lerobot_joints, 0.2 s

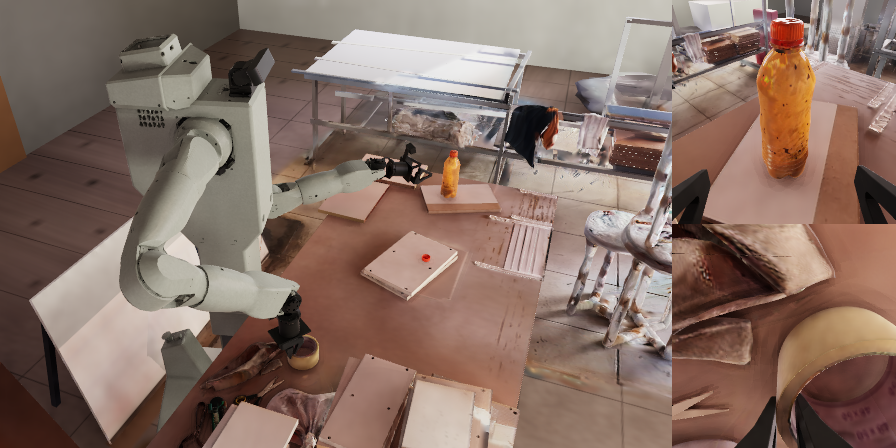R joints -41 -87 90 125 29 -9 52, 275 -366 49, 1 0 -100, 77 64 1, 12. L joints 6 4 26 -91 2 20 0, 640 558 161, 87 44 -21, 45 -89 0, 89. Camera 550 -1527 1307, -10 82 -56, 99 12 0
{"right_j1.pos": -41.5, "right_j2.pos": -87.4, "right_j3.pos": 90.1, "right_j4.pos": 125.0, "right_j5.pos": 28.9, "right_j6.pos": -8.8, "right_j7.pos": 52.4, "right_grip.pos": 13, "left_j1.pos": 5.7, "left_j2.pos": 4.4, "left_j3.pos": 25.9, "left_j4.pos": -90.9, "left_j5.pos": 1.6, "left_j6.pos": 20.1, "left_j7.pos": 0.1, "left_grip.pos": 99}

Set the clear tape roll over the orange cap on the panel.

{"right_j1.pos": -42.2, "right_j2.pos": -87.7, "right_j3.pos": 89.4, "right_j4.pos": 125.4, "right_j5.pos": 28.2, "right_j6.pos": -8.4, "right_j7.pos": 53.4, "right_grip.pos": 0, "left_j1.pos": 5.7, "left_j2.pos": 4.4, "left_j3.pos": 25.9, "left_j4.pos": -90.9, "left_j5.pos": 1.6, "left_j6.pos": 20.1, "left_j7.pos": 0.1, "left_grip.pos": 100}
